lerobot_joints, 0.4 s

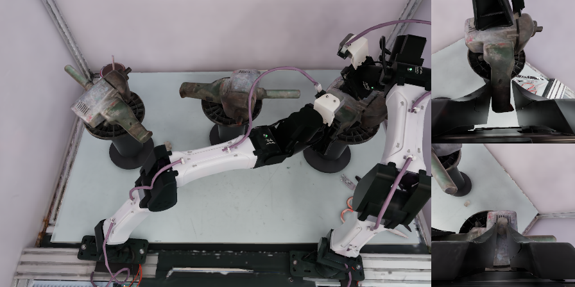R joints -16 96 102 -55 -39 -56, 424 -330 303, 65 49 -58, 72 -63 27, 24. L joints -67 132 124 -11 -15 -13, 301 -281 247, 63 -71 -31, -71 -69 13, 47. Camera -192 -49 967, 52 8 -85, 8 -100 -4
{"right_j1.pos": -16.2, "right_j2.pos": 95.7, "right_j3.pos": 102.4, "right_j4.pos": -55.3, "right_j5.pos": -39.1, "right_j6.pos": -55.9, "right_grip.pos": 28, "left_j1.pos": -67.0, "left_j2.pos": 131.8, "left_j3.pos": 123.6, "left_j4.pos": -11.3, "left_j5.pos": -15.2, "left_j6.pos": -12.8, "left_grip.pos": 55}

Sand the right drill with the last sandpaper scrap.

{"right_j1.pos": -16.2, "right_j2.pos": 97.9, "right_j3.pos": 108.2, "right_j4.pos": -59.9, "right_j5.pos": -37.9, "right_j6.pos": -56.6, "right_grip.pos": 0, "left_j1.pos": -66.8, "left_j2.pos": 131.8, "left_j3.pos": 123.9, "left_j4.pos": -12.1, "left_j5.pos": -15.2, "left_j6.pos": -12.8, "left_grip.pos": 1}
